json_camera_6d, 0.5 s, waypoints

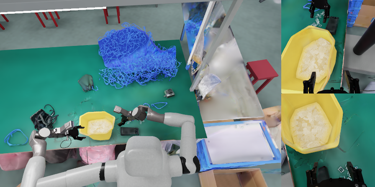R -161 214 1304, -60 29 75, 28 -79 54, 69. L -414 283 1175, 71 15 68, 29 83 -48, 70. Camera 1359, 0 -50 -87
{"right": {"position": [-0.161, 0.214, 1.304], "rotation": [-0.751, -0.534, -0.388, 0.285, -0.793, 0.539], "gripper": 0.069}, "left": {"position": [-0.414, 0.283, 1.175], "rotation": [0.637, -0.543, -0.547, 0.291, 0.827, -0.482], "gripper": 0.070}}

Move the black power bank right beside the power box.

{"right": {"position": [-0.096, 0.259, 1.303], "rotation": [-0.846, -0.334, -0.416, 0.124, -0.882, 0.455], "gripper": 0.070}, "left": {"position": [-0.414, 0.283, 1.174], "rotation": [0.639, -0.541, -0.547, 0.288, 0.828, -0.482], "gripper": 0.070}}
